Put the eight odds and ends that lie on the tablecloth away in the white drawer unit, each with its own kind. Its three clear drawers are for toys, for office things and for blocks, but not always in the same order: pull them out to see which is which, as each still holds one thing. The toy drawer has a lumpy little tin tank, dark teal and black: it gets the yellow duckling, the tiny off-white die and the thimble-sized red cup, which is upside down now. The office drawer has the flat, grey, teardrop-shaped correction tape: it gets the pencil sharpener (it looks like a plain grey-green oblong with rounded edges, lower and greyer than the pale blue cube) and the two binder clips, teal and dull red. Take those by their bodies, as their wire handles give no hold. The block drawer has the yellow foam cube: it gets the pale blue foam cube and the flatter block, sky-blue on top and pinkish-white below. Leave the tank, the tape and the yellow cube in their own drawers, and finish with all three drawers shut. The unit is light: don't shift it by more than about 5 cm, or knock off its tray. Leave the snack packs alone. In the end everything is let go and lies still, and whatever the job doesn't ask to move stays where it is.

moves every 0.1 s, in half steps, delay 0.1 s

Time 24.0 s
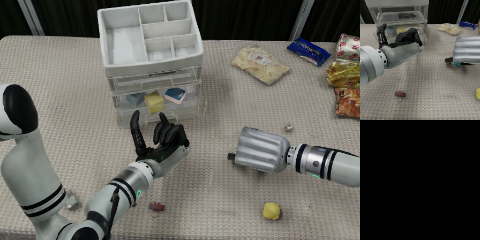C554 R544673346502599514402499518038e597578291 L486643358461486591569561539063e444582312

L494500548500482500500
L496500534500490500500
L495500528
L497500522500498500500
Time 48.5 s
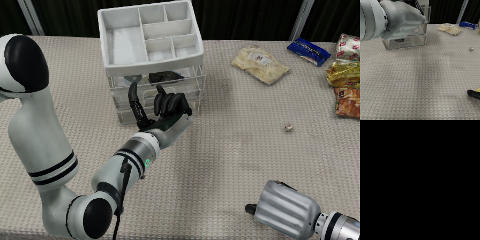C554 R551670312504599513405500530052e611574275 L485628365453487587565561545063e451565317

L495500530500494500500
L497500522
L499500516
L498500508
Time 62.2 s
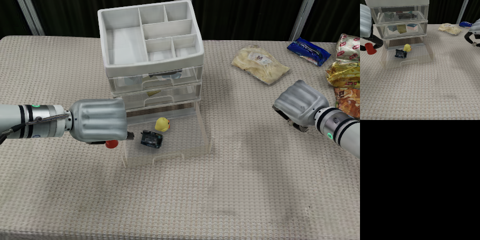C554 R571663367499600500438500578015e604569289 L471653349497599512599501511021e427549315

R502486504 L624500544505532518500
L618506541507532520500
L608514539509530522500
L578532532509522516500
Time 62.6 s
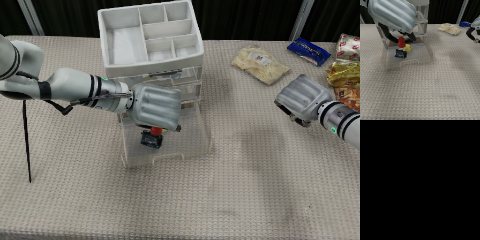C554 R571661367499600500438500579015e604566289 L495654357487598516598515490021e444551317

L553544526507516512500
L519554513502506508500
L508548510
L496534504
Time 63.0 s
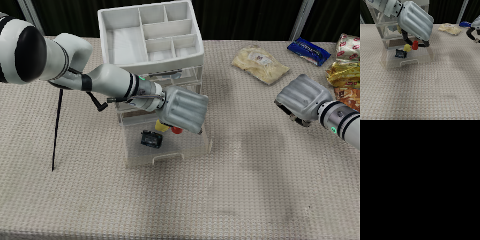C554 R571661367499600500438500579015e604566289 L501663361484597520597520484021e453559317

L498518502
L500506500
L500504498
hold
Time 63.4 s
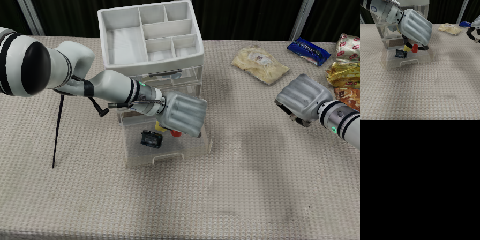C554 R571661367499600500438500579015e604566289 L501665361483596521597520484021e453563317

hold
hold
L500502500500500500522
L500502500500500500522
L500500500500500500512
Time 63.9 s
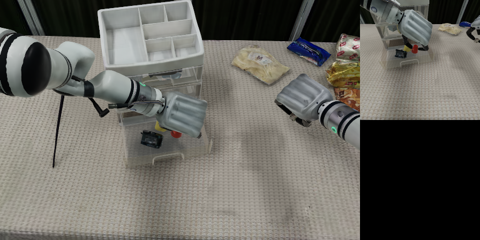C554 R571661367499600500438500579015e604566289 L501665361484596521597520484031e452563317

L498500500500500500505
hold
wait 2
R484496499502498500500 L500488498
R468494497 L502476498
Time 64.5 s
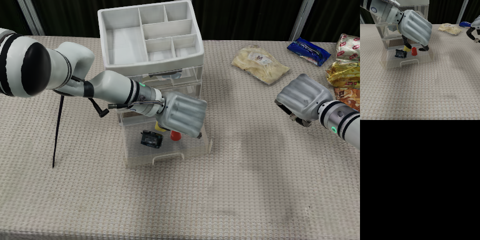C554 R571661368500600501438500578015e604566289 L501665360483596520597520484032e452561317

R432488495504494504500 L492456492500498498500
R406484494506492508500 L479444485500494498500
R382476493508490508500 L449448472500488498500
R376472496510492508500 L426458465502484496500
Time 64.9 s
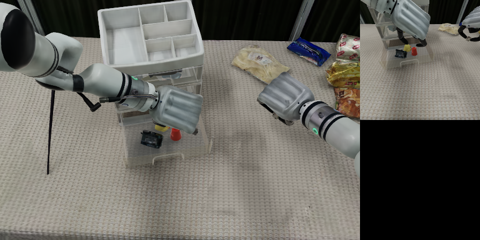C554 R555657367499600506433495574015e600567293 L496655358484596521597519487032e447551317

R372472496508494510500 L400478457500478494500
R376474496508496508500 L390486455500474494500
R374484496506498504500 L386490451498474494500
R371498492 L388488453498474494500
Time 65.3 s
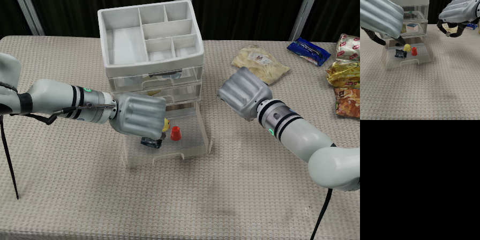C554 R530652367496599513431488571015e589572299 L475651349484597520599516502032e432542315

R383522487500504500500 L386488455500474494500
R399538489500506496500 L386488455502476494500
R432556491498504496500 L394490457502478494500
R456564498 L404492458500480494500
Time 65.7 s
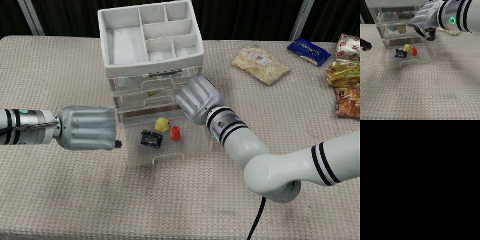C554 R509658366497599513432489573015e573580304 L452649340484597519598512518032e417540310

R484560501 L431494471500484496500
R490552496 L453496482500490498500e463500478
R498534498 L482496491
R500520498 L494498498
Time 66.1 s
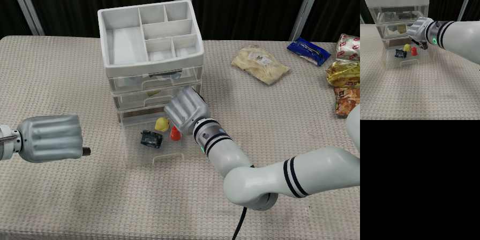C554 R507668366498599513432489573015e567587302 L441649335485597517596510525033e409540306

R500508498
R500506496
R500504496
R500504496
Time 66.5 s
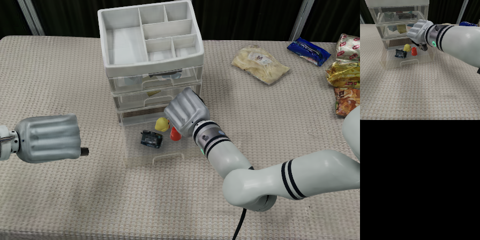C554 R507669366498599513432489573015e566588302 L442648335485597517596510525033e408540306

R500504496
R500504496
hold
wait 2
R502500500500502500522
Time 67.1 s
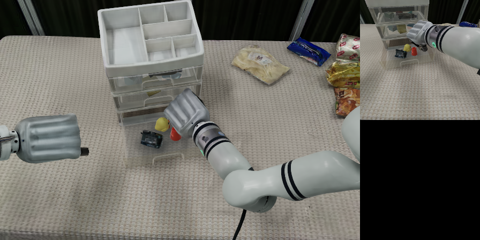C554 R507669366498599513432489573015e566588302 L442648335485597517596510525033e408540306

R502500500500502500522
R500500500500500500512
hold
hold
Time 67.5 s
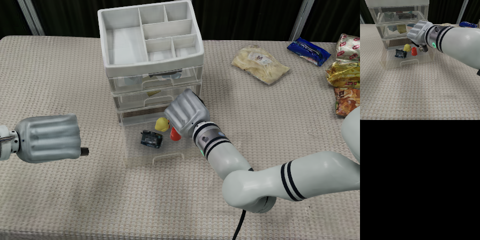C554 R507669366498599513432489573026e566588302 L442648335485597517596510525033e408540306

hold
R500486498
R500472498
R500452496504494496500
R500440490508488494500
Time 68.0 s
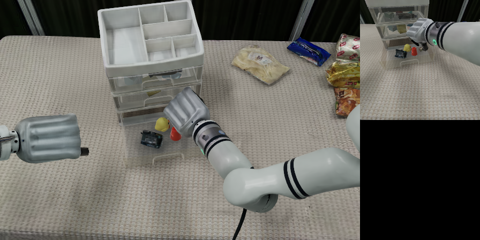C554 R507664365499599513431490572026e568585303 L442648335485597517596510525033e408540306

R495444484515476487500
R493456482521466483500
R491468480525458479500
R491476480527454475500
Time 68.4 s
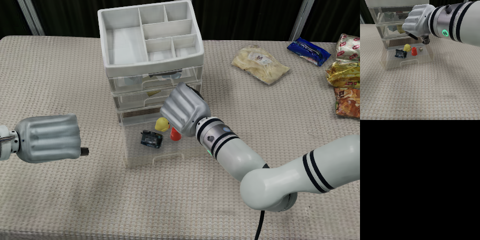C554 R506655362505596527416489554026e572578305 L442648335485597517596510525033e408540306

R493482476529454473500
R495482474533456472500
R503486470535460472500
R509488470537462472500
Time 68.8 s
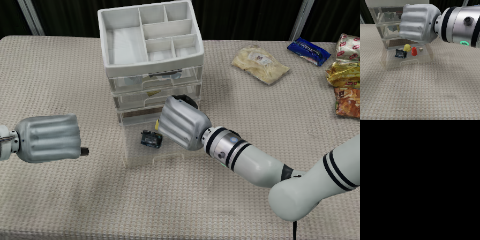C554 R505651357512586550403499524026e575575306 L442648335485597517596510525033e408540306

R512490467539464472500
R515490469539464472500
R511494467539466472500
R509496470541468470500
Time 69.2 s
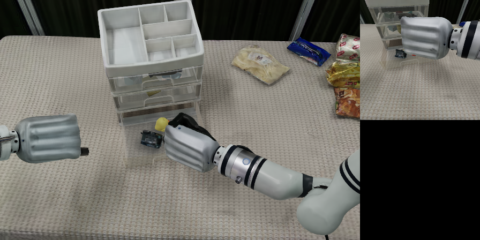C554 R508649350512565575401516501026e576575305 L442648335485597517596510525033e408540306

R500510464539472470500
R494518462539474468500
R488528459538476466500
R486530461540478466500
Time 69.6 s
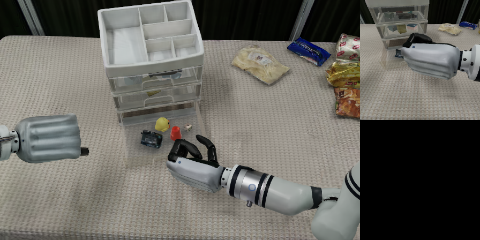C554 R507651343507536593409540491026e574578304 L442648335485597517596510525033e408540306

R486534463537480470500
R488530467533482472500
R493522474523488481500
R495516482513494487500
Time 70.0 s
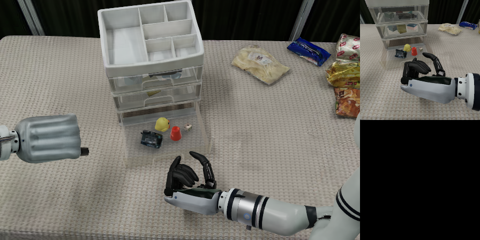C554 R504657337500512599420559492026e572584303 L442648335485597517596510525033e408540306

R498508494506498494500
R500504498
hold
hold
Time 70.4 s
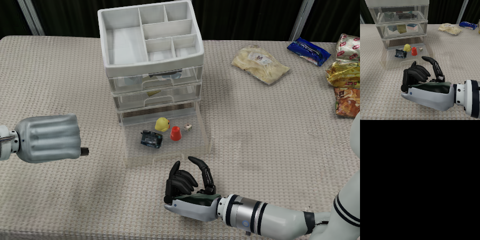C554 R504658336499510600421561493026e571585302 L442648335485597517596510525033e408540306

R498500506500500500540
R497500514500500500540
R495500528502500500524
R492500534502500500508
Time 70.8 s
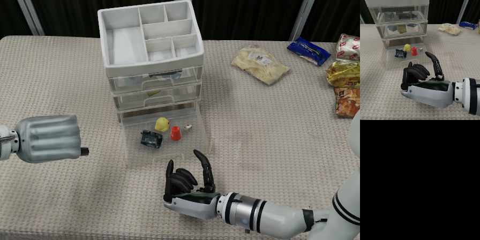C554 R504658338500510599421561493060e571585303 L442648335485597517596510525033e408540306

R488498541502504500506
R486498545500510500505
R485498561500522500500
R481498571500530500500
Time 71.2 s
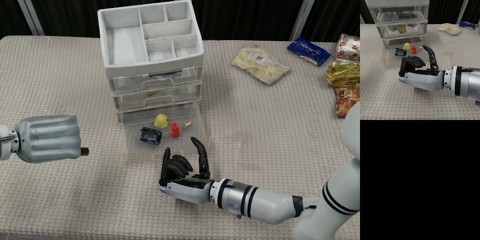C554 R502658348507510599421561500063e567585303 L442648335485597517596510525033e408540306

R480500577500534500500
R480500577500534500500
R483500567500528500500
R487500555498522502500
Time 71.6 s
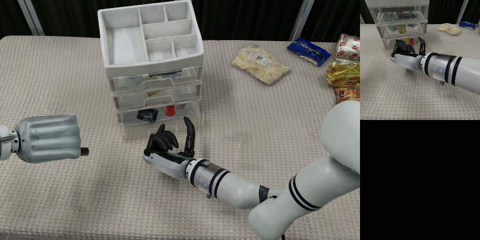C554 R498658363529509595423562518063e560587303 L442648335485597517596510525033e408540306

R490500541498514502500
R491500532500508500500
R493500522
R495500516
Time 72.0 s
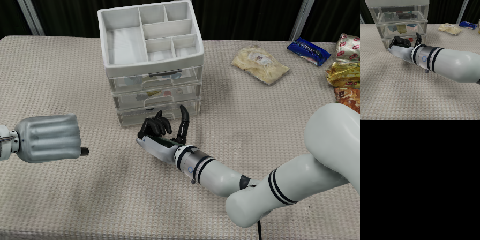C554 R497658369536510593424561523063e556588303 L442648335485597517596510525033e408540306

R496500508
hold
R502498490
R503498480500496500500
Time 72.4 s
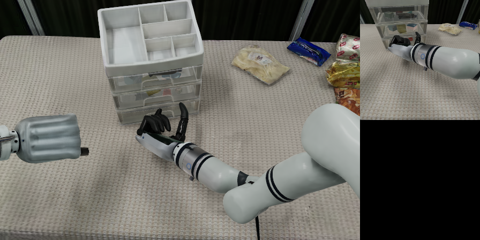C554 R496658370536509593424561523063e557588303 L442648335485597517596510525033e408540306

R520496463500492500500
R538490454500488500500e556488503
R556482453500484500500e572476505
R568474459502482500500
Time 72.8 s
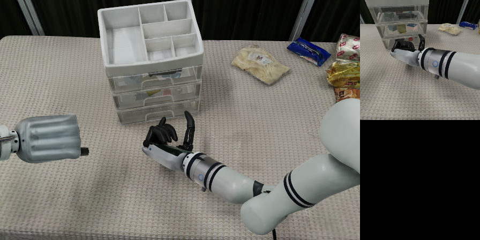C554 R502656361528511596422561515063e565585303 L442648335485597517596510525033e408540306

R574472461502482500500
R572474459502482500500
R557480469502486498500
R541486478500490498500
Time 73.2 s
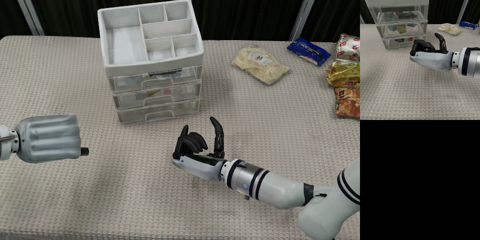C554 R516651354516510598421561507063e576579304 L442648335485597517596510525033e408540306

R518492489
R508496496
hold
hold
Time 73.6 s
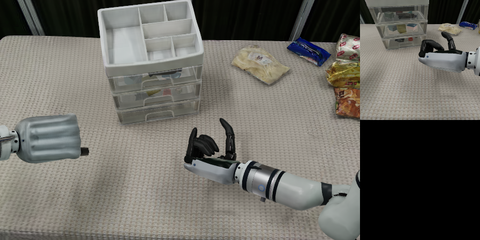C554 R518650353514510598421561505063e579576304 L442648335485597517596510525033e408540306

hold
hold
hold
hold
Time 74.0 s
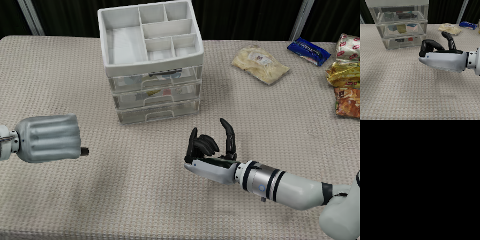C554 R518650353514510598421561505063e579576304 L442648335485597517596510525033e408540306

hold
hold
hold
hold
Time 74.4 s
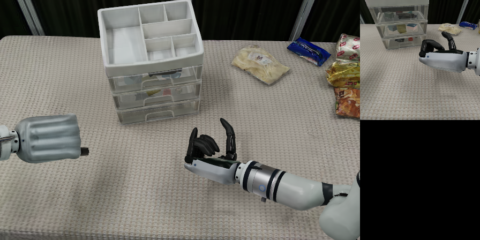C554 R518650353514510598421561505063e579576304 L442648335485597517596510525033e408540306

hold
hold
hold
hold
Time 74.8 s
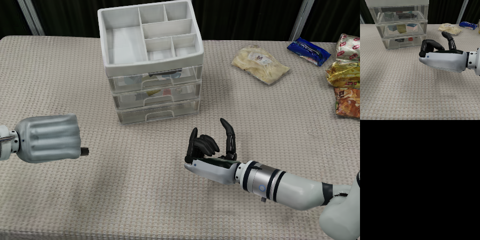C554 R518650353514510598421561505063e579576304 L442648335485597517596510525033e408540306

done
